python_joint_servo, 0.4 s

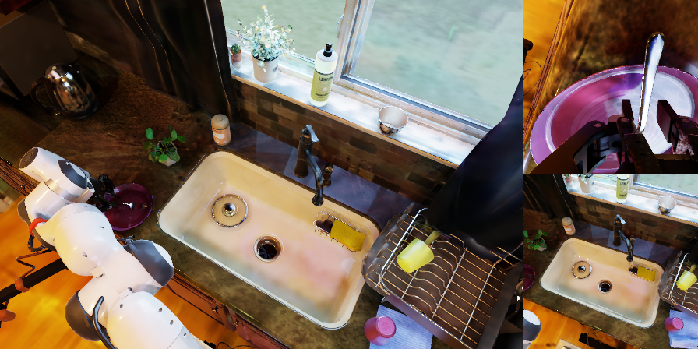R joints 77 63 -7 -50 -13 107 140, 282 714 25, 27 -18 -95, 87 46 16, 30. Camera 78 -28 1074, 46 29 -84, 54 -84 0
arm.servo_j([1.350, 1.100, -0.116, -0.880, -0.220, 1.866, 2.451])
arm.gripper.move(0.030)

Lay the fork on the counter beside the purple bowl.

arm.servo_j([1.346, 1.080, -0.105, -0.905, -0.220, 1.869, 2.450])
